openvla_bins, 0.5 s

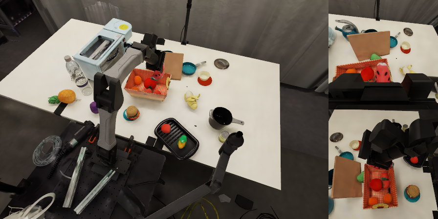R -34 -215 977, 36 -1 93, 91 25 -34, 38. Camera 918, 0 -54 -84

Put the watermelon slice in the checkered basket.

128 152 165 117 123 121 111
